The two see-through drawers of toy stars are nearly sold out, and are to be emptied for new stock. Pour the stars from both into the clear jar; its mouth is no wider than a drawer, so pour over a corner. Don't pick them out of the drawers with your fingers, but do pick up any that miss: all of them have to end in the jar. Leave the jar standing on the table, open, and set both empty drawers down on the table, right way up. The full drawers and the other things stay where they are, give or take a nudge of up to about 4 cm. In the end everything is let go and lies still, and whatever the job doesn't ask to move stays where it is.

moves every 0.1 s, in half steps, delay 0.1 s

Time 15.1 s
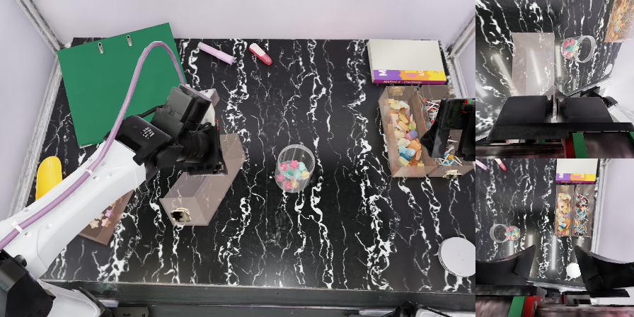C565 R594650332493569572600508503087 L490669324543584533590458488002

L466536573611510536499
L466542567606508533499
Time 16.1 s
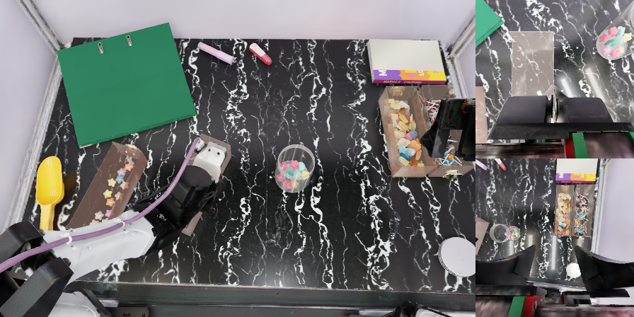C565 R594650332493569572600508503087 L481699326533562571591501458002

L478500510511490509527
L472496505508490512517
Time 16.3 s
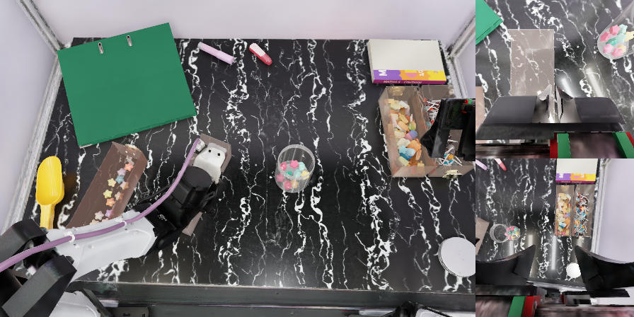C565 R594650332493569572600508503087 L481700326532563571591502458015

L469476500504490514525
L466452497502492516513
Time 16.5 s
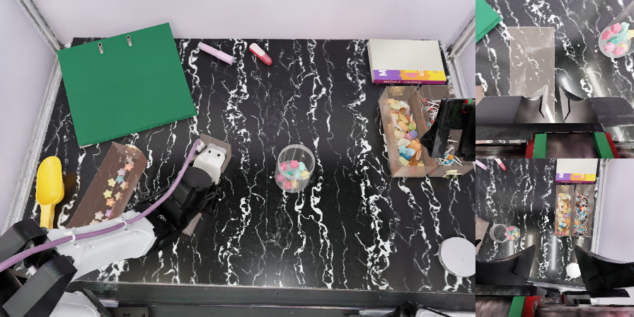C565 R594650332493569572600508503087 L481701326532563571591502458029

L466392503506494509509
L471338514515496500500
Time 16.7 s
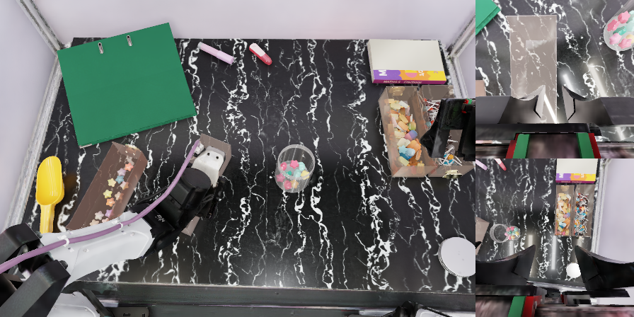C565 R594650332493569572600508503087 L478700323529567568590504457041

L442326516517498495500
L407348507515498496500
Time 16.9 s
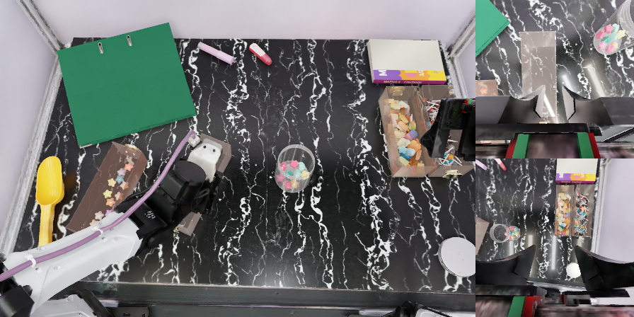C565 R594650332493569572600508503087 L478688324533564569590502456041

L363414492509498502500
L347460479505502505500
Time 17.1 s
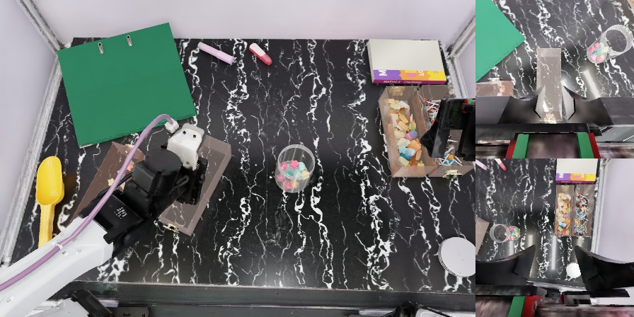C565 R594650332493569572600508503087 L471675325534559573591499458041

L341496479506500507500
L340524477506500507500
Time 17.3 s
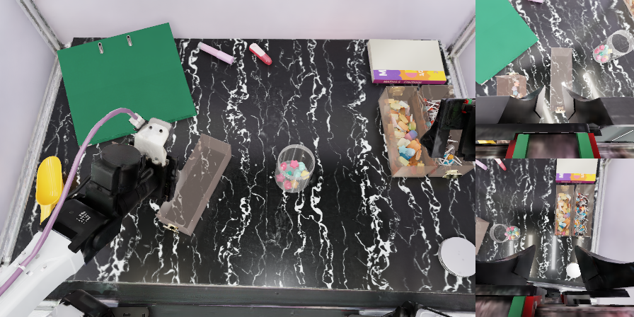C565 R594650332493569572600508503087 L458670324533557575592498460041

L354548482505496509500
L366560489504494507500
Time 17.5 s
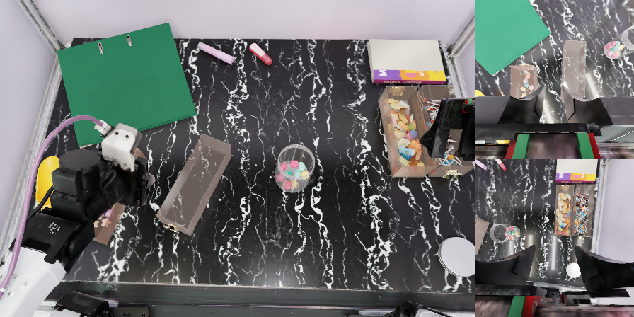C565 R594650332493569572600508503087 L448671323531557576593498463041

L412564491502498508500
L450558493504502507500
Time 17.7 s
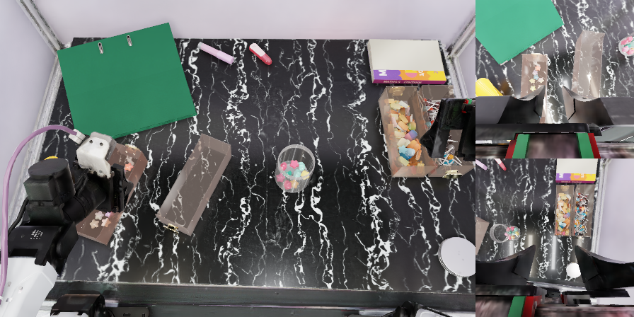C565 R594650332493569572600508503087 L433678320527560576595496470041

L481528505508506508500
L490504515513504509500
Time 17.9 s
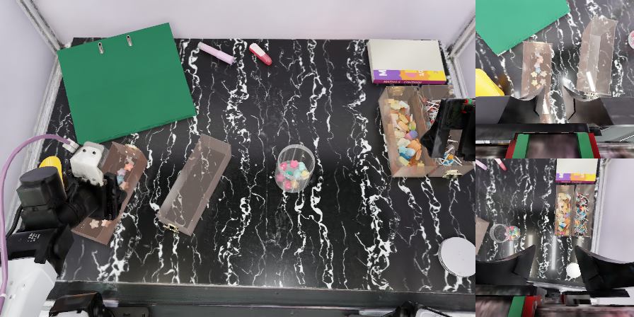C565 R594650332493569572600508503087 L431684317528562573595494469041

L488488524515500510500
L484486525515498510500
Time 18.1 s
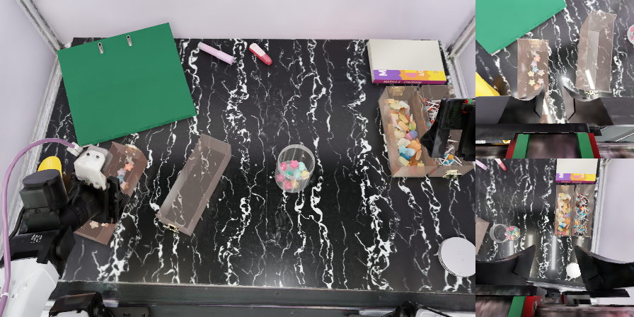C565 R594650332493569572600508503087 L431685317530562572594494467041

L483488523513496511500
L483488521513496509500
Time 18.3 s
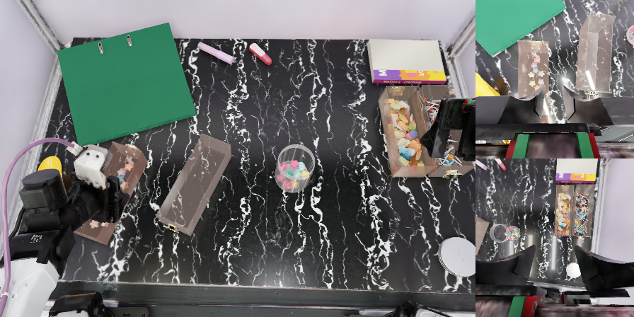C565 R594650332493569572600508503087 L431685317530561573594494466041

L484492519511496509500
L485494512508494508500
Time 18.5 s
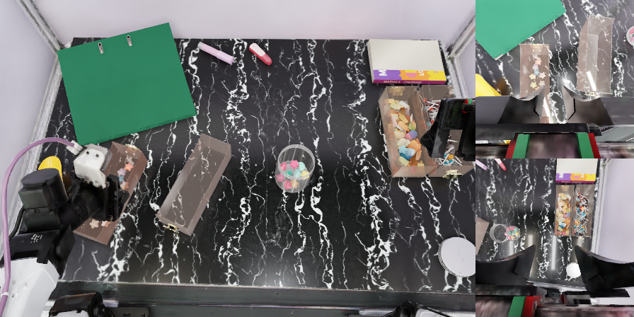C565 R594650332493569572600508503087 L431684319530560575594496465041

L488500508504494507500
L490502503501496504500
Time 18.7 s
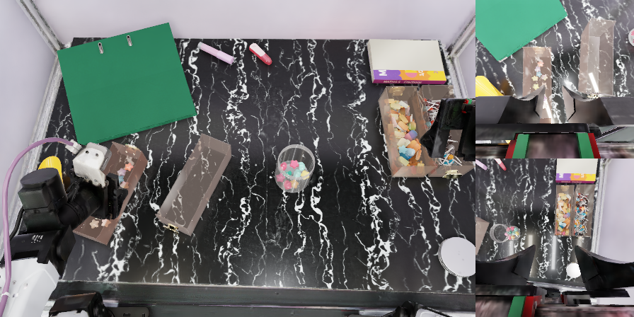C565 R594650332493569572600508503087 L430683320528558576594499466041

L496500501
hold
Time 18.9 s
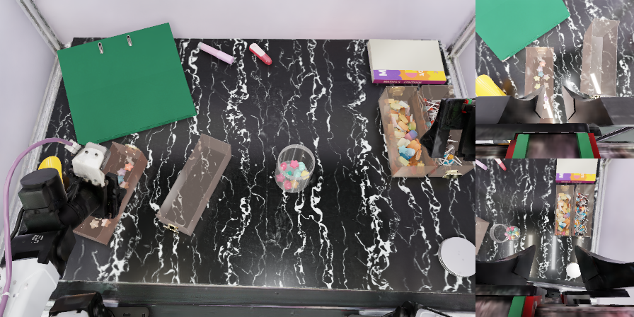C565 R594650332493569572600508503087 L429683320527558577594500467041

hold
hold
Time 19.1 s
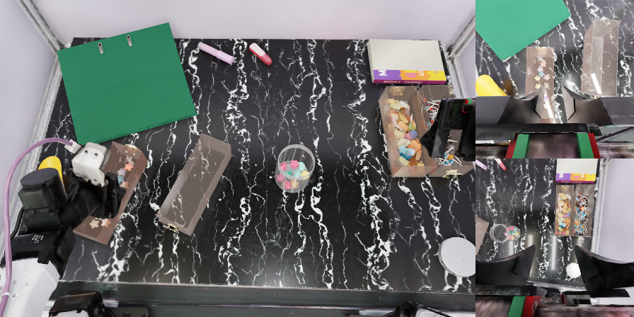C565 R594650332493569572600508503087 L429683320526558577595501468041

hold
L501504512506500500500
L499506527513502501500
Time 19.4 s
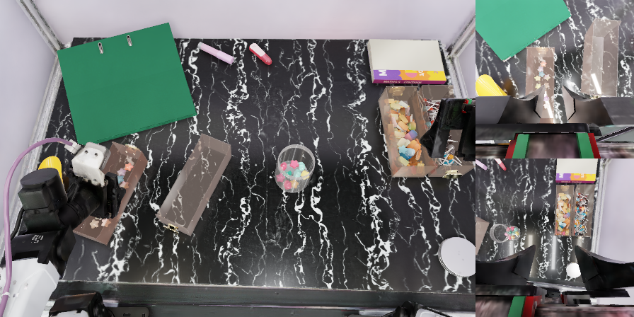C565 R594650332493569572600508503087 L429683320526558577595501468041

L502536529510502499500
L503560526506502500500
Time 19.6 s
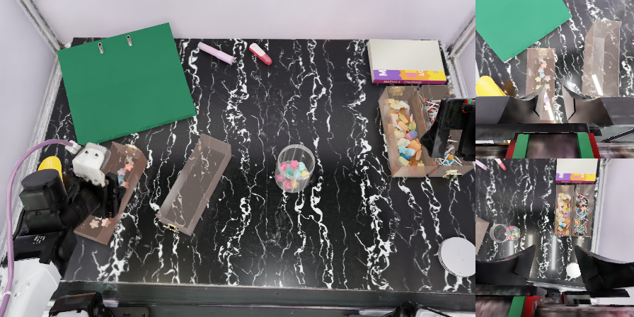C565 R594650332493569572600508503087 L429684321526557578595502468041

L509570518502502499491
L509560516502502499491
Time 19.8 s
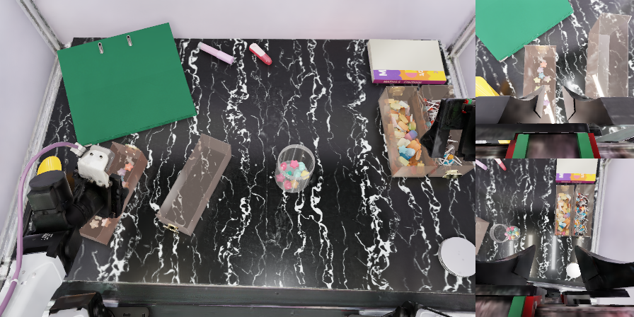C565 R594650332493569572600508503087 L429692322526559577595501468040

L510528520506502498461
L508508523508502500467
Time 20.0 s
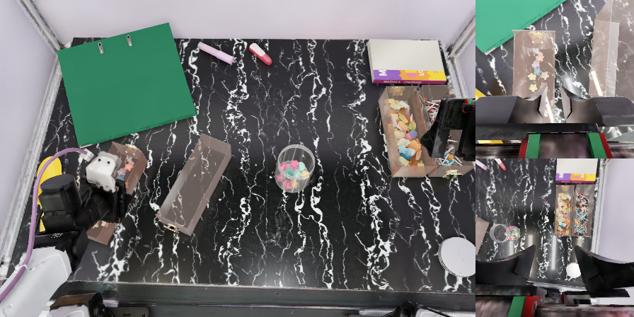C565 R594650332493569572600508503087 L429699321526561574594499467027

L507498517508500500479
L506500509
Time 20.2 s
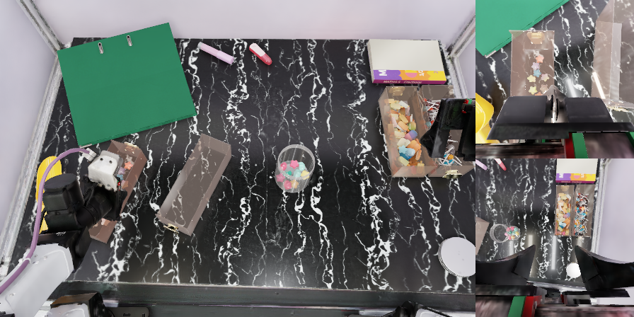C565 R594650332493569572600508503087 L429699323526560576594501467002

L508496506
L507496504
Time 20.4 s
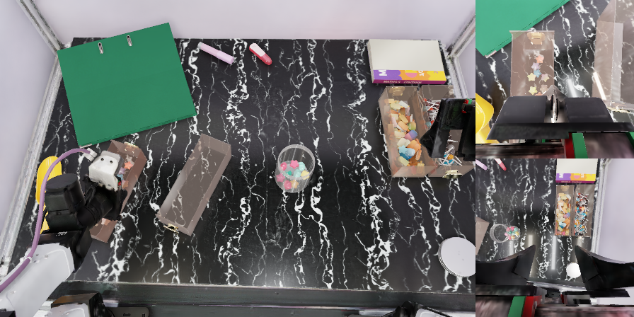C565 R594650332493569572600508503087 L429700323526560576594501467002

L507500494495500497499
L506502484487496497499
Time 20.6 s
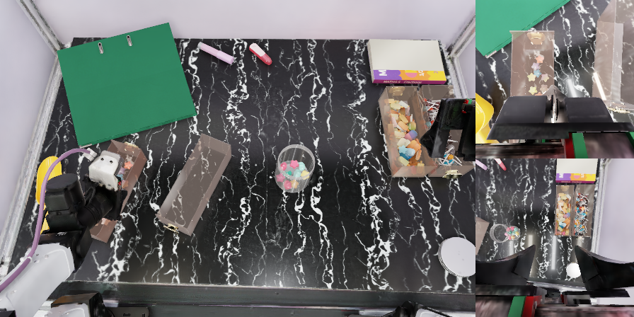C565 R594650332493569572600508503087 L429700323525560576595501467002

L506490476479494499499
L506478469471490502499
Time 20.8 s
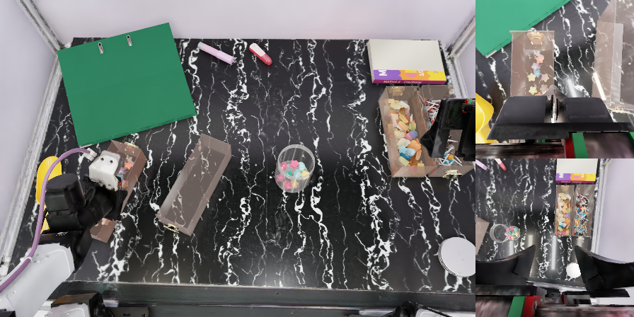C565 R594650332493569572600508503087 L429699323525560576595501468002

L512454468464488506499
L517434471461486510499
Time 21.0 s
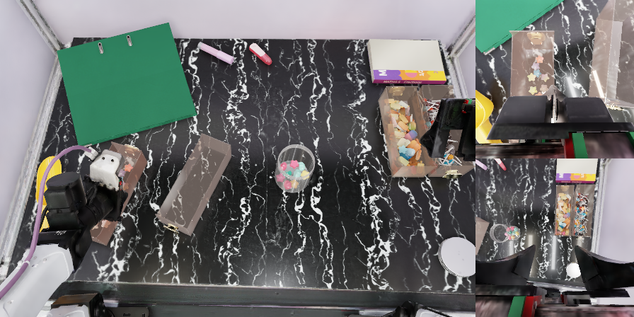C565 R594650332493569572600508503087 L430698321524564573595500469002

L526412472458484513499
L529402469455482516499
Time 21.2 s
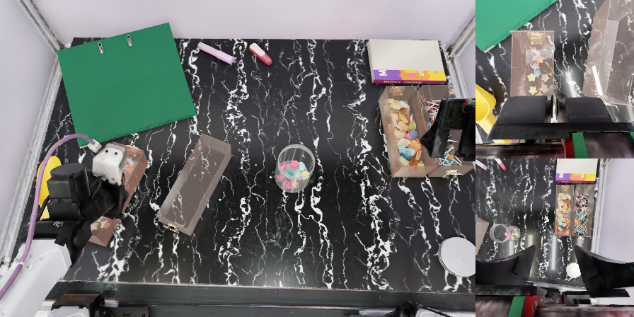C565 R594650332493569572600508503087 L433692320522570568595500470002

L533404460447480519499
L534412451441478520499
